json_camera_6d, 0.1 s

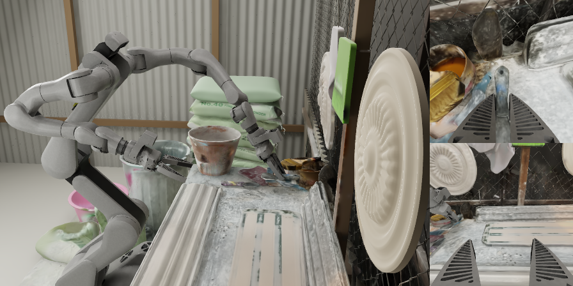R -105 108 1595, 93 37 2, -12 35 -93, 118. L 297 143 1891, 54 83 16, -34 39 -86, 27. Camera 865, 0 -94 -34
{"right": {"position": [-0.105, 0.108, 1.595], "rotation": [0.345, -0.864, -0.367, -0.121, 0.347, -0.930], "gripper": 0.118}, "left": {"position": [0.297, 0.143, 1.891], "rotation": [0.772, -0.404, -0.490, -0.339, 0.389, -0.856], "gripper": 0.027}}

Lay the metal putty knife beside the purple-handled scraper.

{"right": {"position": [-0.105, 0.108, 1.595], "rotation": [0.345, -0.864, -0.367, -0.121, 0.347, -0.930], "gripper": 0.118}, "left": {"position": [0.286, 0.140, 1.886], "rotation": [0.773, -0.365, -0.519, -0.372, 0.401, -0.837], "gripper": 0.022}}
